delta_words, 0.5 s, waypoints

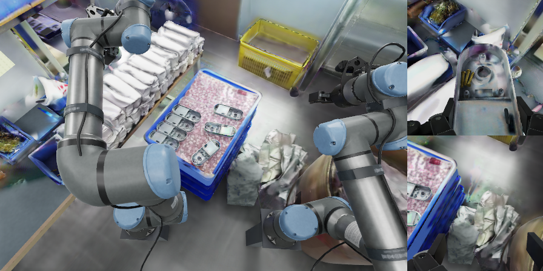R 437 622 489, 3 88 48, 100 1 -7, 87. L -373 564 648, -69 72 2, -17 -20 97, 66. Camera 1046, 1 87 49, 100 -1 0

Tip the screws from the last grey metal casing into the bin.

R open 1 L left 132 down 78 near 123 tipaway 6 ccw 27 tipright 21 close 30
